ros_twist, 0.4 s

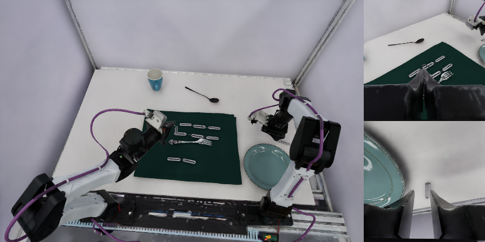R 336 -404 55, 6 7 -100, 95 -32 3, 28. L 288 65 220, 77 -64 -2, -64 -77 0, 1. Camera -162 28 930, 55 0 -84, 1 -100 1

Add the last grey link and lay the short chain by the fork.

right_twist: {linear: {x: 0.009, y: -0.040, z: -0.041}, angular: {x: -0.02, y: 0.01, z: 0.01}}
right_gripper: {position: 0.033}
left_twist: {linear: {x: 0.000, y: 0.000, z: 0.000}, angular: {x: 0.00, y: 0.00, z: 0.00}}
left_gripper: {position: 0.000}
